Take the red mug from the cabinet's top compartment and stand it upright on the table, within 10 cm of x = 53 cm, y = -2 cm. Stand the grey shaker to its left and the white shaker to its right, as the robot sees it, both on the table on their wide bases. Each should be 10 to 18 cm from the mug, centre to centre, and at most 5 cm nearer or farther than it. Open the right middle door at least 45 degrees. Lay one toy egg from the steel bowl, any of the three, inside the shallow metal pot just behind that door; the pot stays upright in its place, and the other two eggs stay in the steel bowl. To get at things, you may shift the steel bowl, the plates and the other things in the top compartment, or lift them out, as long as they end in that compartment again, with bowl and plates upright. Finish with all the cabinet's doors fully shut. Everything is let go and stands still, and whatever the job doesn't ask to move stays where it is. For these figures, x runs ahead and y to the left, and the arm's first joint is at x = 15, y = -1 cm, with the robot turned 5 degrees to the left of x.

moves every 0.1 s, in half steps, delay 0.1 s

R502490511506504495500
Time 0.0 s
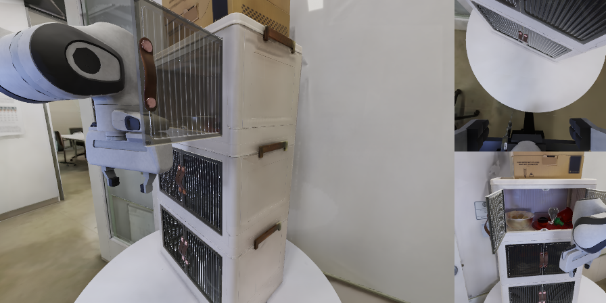C512 R448543340501600497593498464078e403456235

R502480521513510492500
R503470530518514489500
R502464531521516485500
R502462531522518484500
R502462531522518484500
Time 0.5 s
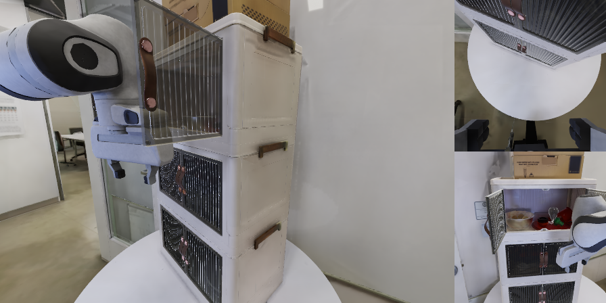C512 R448539345505600505591497459078e402456235

R507458535526522482500
R509454542527524480500
R515440561537532473500
R519428576545538469500
R526418593552546464500
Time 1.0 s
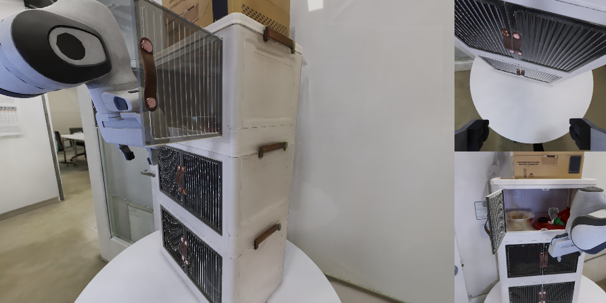C512 R449530354518596523584497445078e398457234

R532412605555548463500
R540414621555550466493
R546418636555550469493
R554432646549548477485
R559444653545542483491
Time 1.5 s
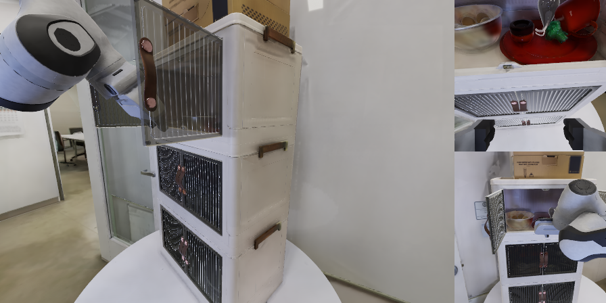C512 R454513374549574545563505423066e386458245

R557458642534534491484
R554466629528526496500
R553472621524522501484
R551474620523520502500
R551480617521518505486
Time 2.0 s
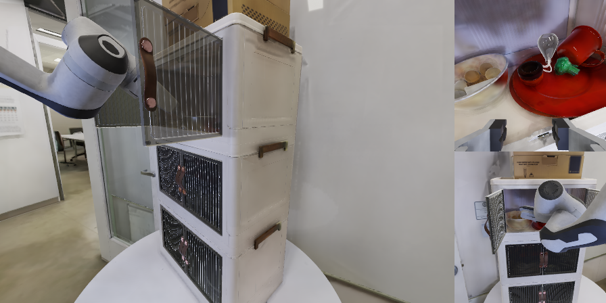C512 R462505395564561547548517414044e381457269

R550484611518514506500
R538490580512508507495
R523494549508504506500
R512498524504502505500
R503502512
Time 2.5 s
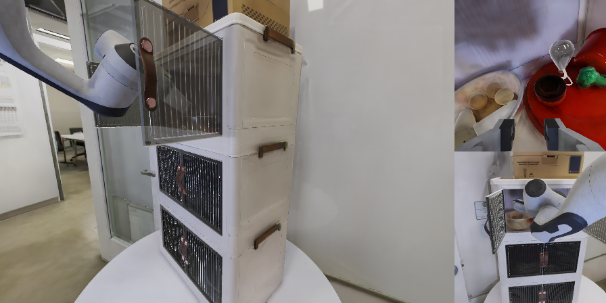C512 R469502411568557547540526412028e387457285

R501504508
R500506507
R502506507
R505504504
R506502502
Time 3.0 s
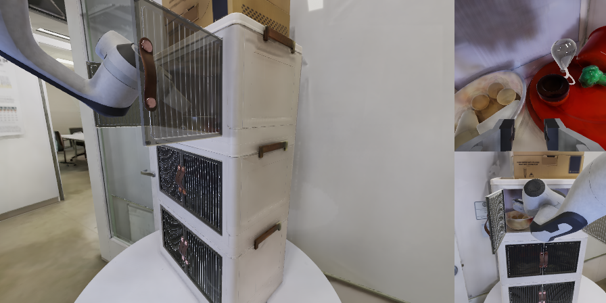C512 R469502412567557547539527412028e388457285

hold
hold
hold
hold
hold
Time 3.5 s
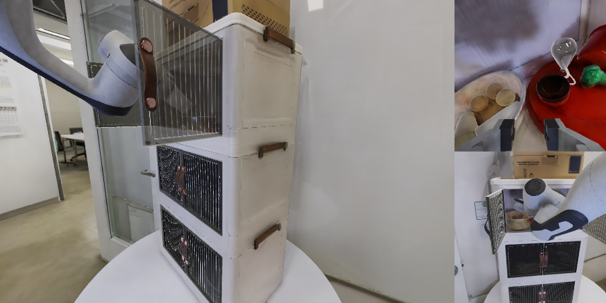C512 R470502413567558547539528412028e390456286

hold
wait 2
R511502508
R523504519
R535506531
R541506535
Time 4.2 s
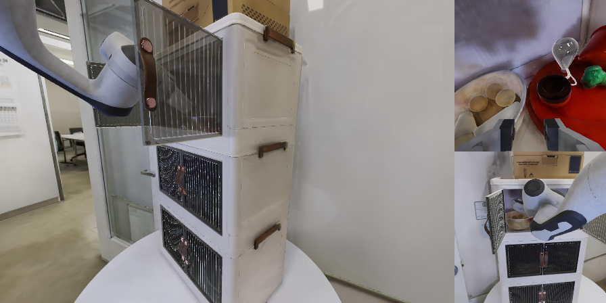C512 R471503414567557547539526412028e391456287

R542508538
R540508537
R526506529
R521508525
R516510522
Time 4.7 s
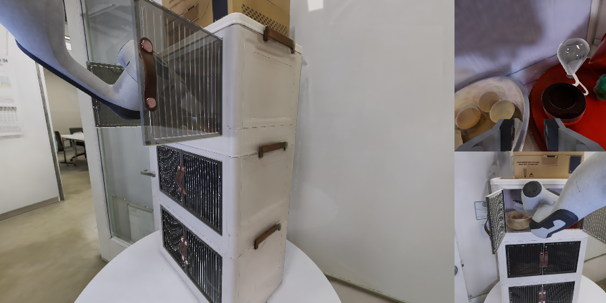C512 R478505419568557545538525411028e396457294

R515512521
R509510514
R511508513
R509508512
R511510513
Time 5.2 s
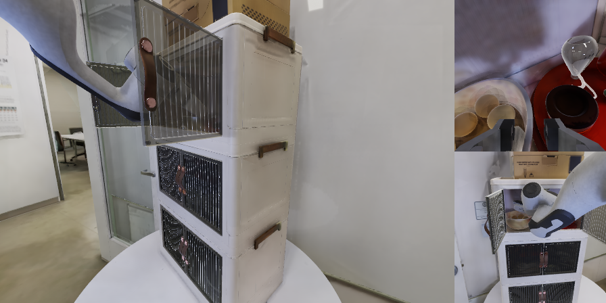C512 R481506422568558545537526411028e398458298

R512512511
R512512511
R507508508
R502506507
R499504504
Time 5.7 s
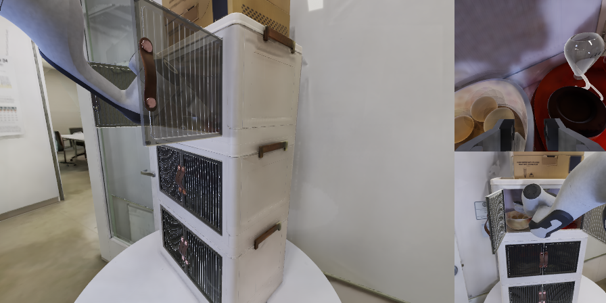C512 R483508423568558545538526411028e399459299

R499504504
R499504504
R500504503
R500504503
R500504500
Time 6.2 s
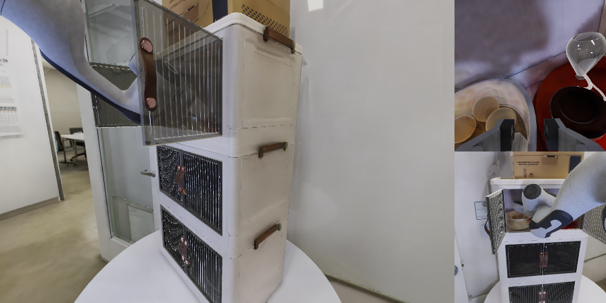C512 R483507424567557547538527412028e400459300

R500506500
R500506497
R500506497
R500506497
R500504497
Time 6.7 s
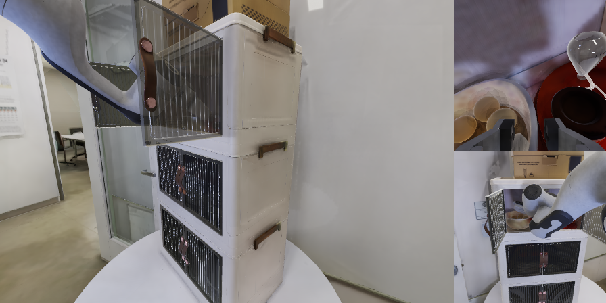C512 R483508424567557547539527412028e400459300

hold
hold
hold
hold
R500498500500500497471
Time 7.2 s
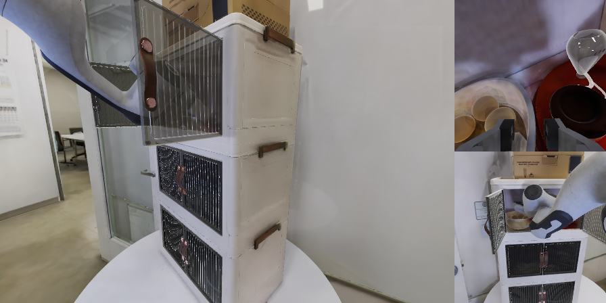C512 R483508424567558547538528412028e400459300

R500498500500500497471
R500500500501500498485
R500498500501502498491
R500498500501502498491
R498498499500502497492
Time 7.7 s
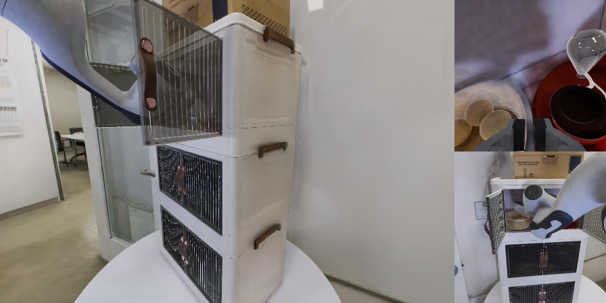C512 R483508424567557548539528412008e400459300

hold
hold
hold
hold
hold
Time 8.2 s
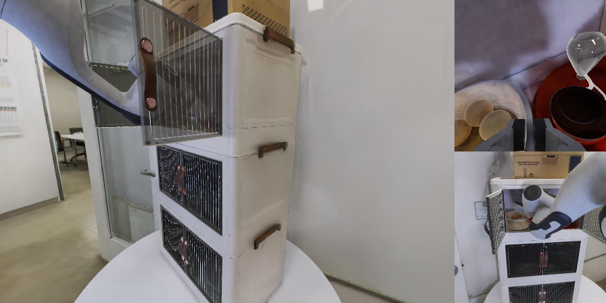C512 R483508424568556547539527412008e398459300

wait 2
R494500495
R487498488500504503492
R475498479500510503492
R465498474500514503492
R459498472502518501492
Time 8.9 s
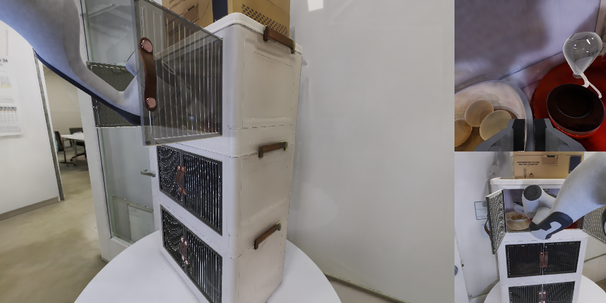C512 R481508422568557546537527411008e396459299

R457500471502518501492
R458500469501520498492
R459500468501520498492
R473502475500516497492
R475502477500514497492
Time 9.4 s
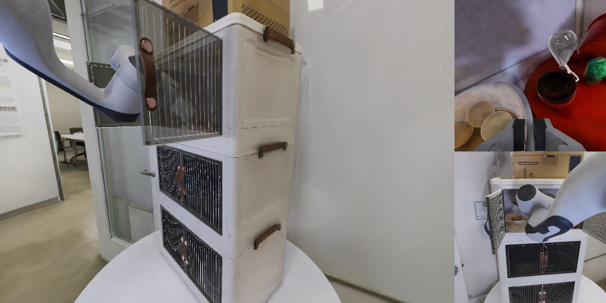C512 R473507417571558540529528408008e389460294

R479504477498514499492
R481504476500514500492
R487504481500512500492
R487506483500510500492
R489506484498510499492
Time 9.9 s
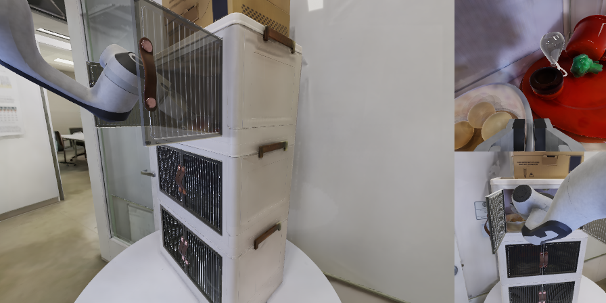C512 R469507414574557536524528407008e383461292

R487506483498510499492
R486506482498510499492
R484506481498510499492
R487508483498510499492
R491508488498508499492
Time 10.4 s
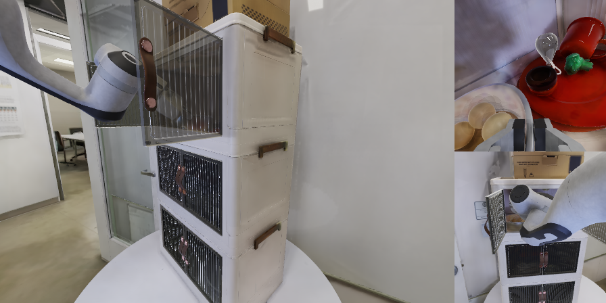C512 R467507412575557534520528406008e380462290

R496508492498506499492
R500508493
R502508494
R502508494
R502508494
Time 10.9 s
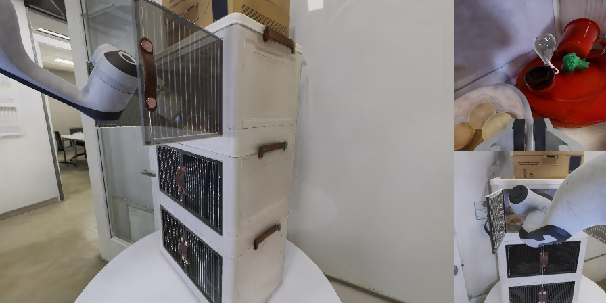C512 R466507411576556533519528406008e379462290

R501508496
R500506497
R500506500
R500504500
R500504500
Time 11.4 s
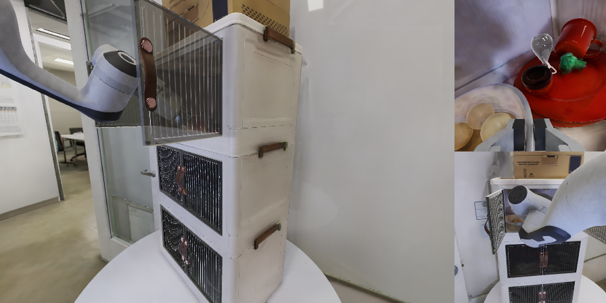C512 R466507410576556531518528406008e379463290

R500504500
R500504500
R499504502
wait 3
R500502503499500502514
R500502503499500502511
R502500501500500500510
R502496504
R505494504
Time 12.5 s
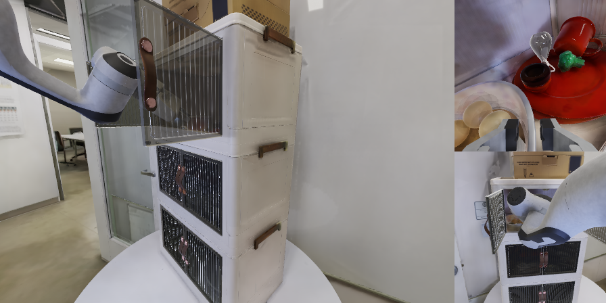C512 R466508410577557530517527405018e378463290

R505494504
R505494504
R503494502
R502494504
R499494504
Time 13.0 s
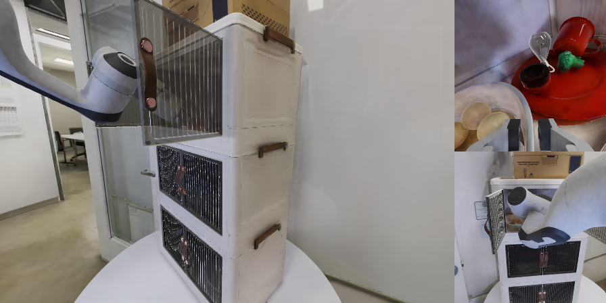C512 R466508410577557530517527405016e378463290

R499494504
R499494504
R500496503
hold
hold
hold
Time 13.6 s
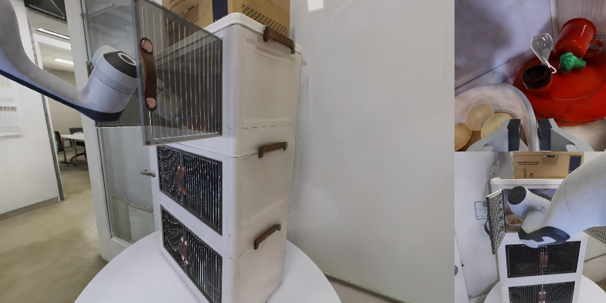C512 R466507410577556531517528405016e379463290

hold
R502502501496492505500
R505504504494484508500
R508508503489474512500
R509512504487466515500
R508518503484464518500
R503524502483464520500
R498530503481466519500
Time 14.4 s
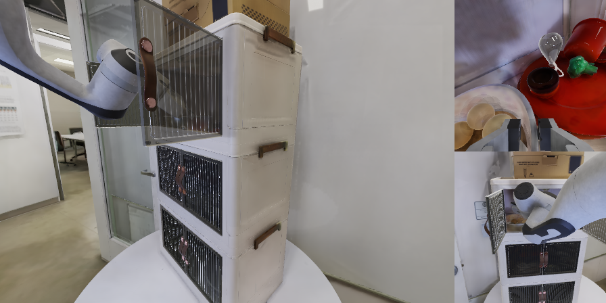C512 R469506412571560537527525407016e384459289

R495534504481468519500
R494536505480468517500
R495534506481470516500
R494528505483476513500
R492522504488482509500
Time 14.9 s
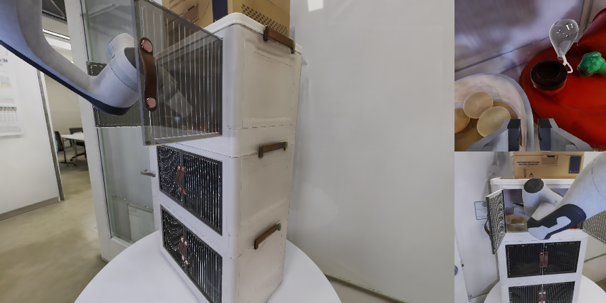C512 R470509412561568541539520410016e395455286

R489516504491488506500
R488512503492490504500
R488510503493490502500
R488508503493492502500
R492508501495494504500
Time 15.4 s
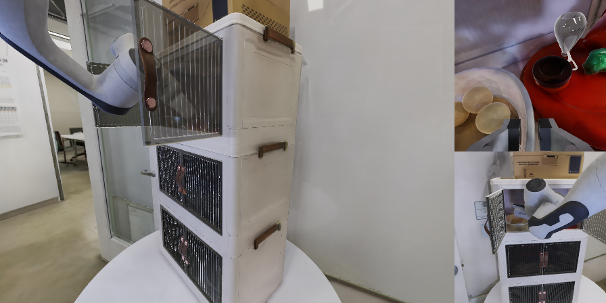C512 R470510412557570542542519411016e399453285

R497508500495496504500
R501506498
hold
hold
hold
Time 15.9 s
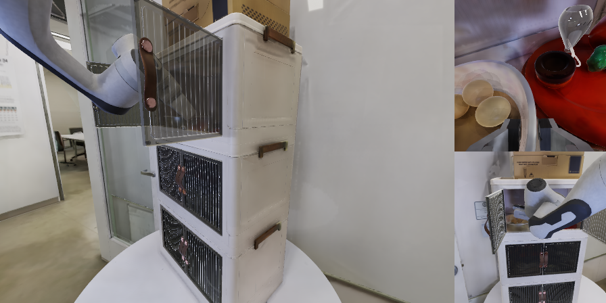C512 R469512412555573542544517412016e402453285

R499496502
hold
hold
hold
hold
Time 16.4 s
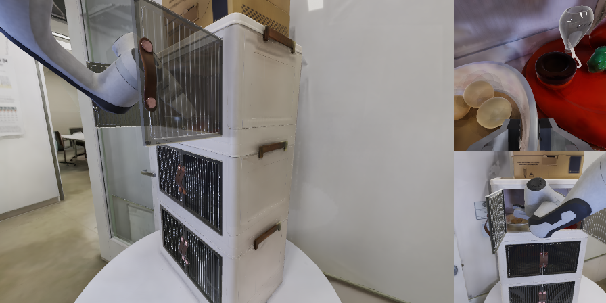C512 R469511413555573542544517412016e403453284

hold
R500500497501502498483
R500500497501502498483
R501500498501502498492
R501500498501502498492
R502500497501502498492
